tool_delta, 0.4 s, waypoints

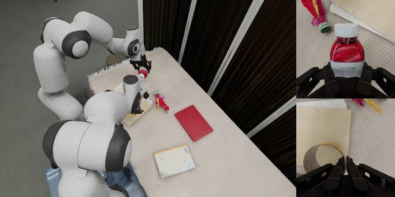R -80 959 508, 0 100 2, 75 1 -67, 5. L -29 956 831, 19 97 -16, -96 22 17, 51. Camera 1070, 0 85 53, 100 0 0

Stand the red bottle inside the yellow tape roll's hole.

R544408527495499502495 L525498469507513490460
